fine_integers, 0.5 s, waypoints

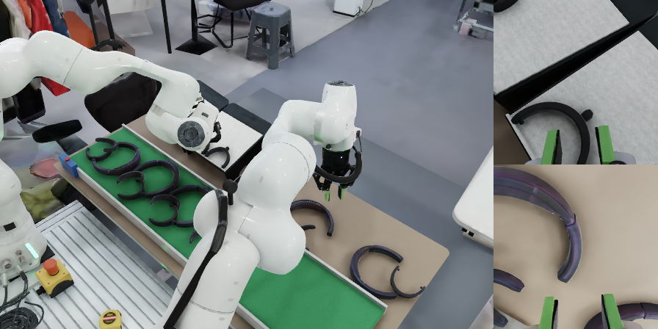R 704 -268 115, -13 -19 -97, 80 -60 1, 30. L 600 200 148, 55 58 -60, 82 -51 26, 25. Camera -104 -720 1051, 52 52 -67, 71 -71 0
70448,-26829,11496,26932,13436,-3075,3039,60016,19990,14847,-22186,-14313,-12770,2547

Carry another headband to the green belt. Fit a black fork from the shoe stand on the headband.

70521,-26939,6659,26932,13439,-3071,3066,61119,20298,12376,-22156,-14322,-12772,2550
